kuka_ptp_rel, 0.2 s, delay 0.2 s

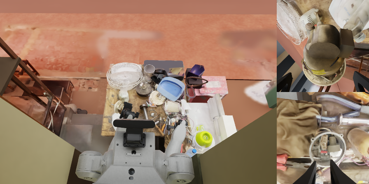R joints 8 7 -22 100 89 21 91, 382 -344 116, 1 7 -100, 100 -5 1, 20. L joints -3 1 -24 -126 -119 1 96, 465 112 390, 56 26 -79, -82 30 -48, 89. Camera -106 -38 1623, 51 3 -86, 2 -100 -2

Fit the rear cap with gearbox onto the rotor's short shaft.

END
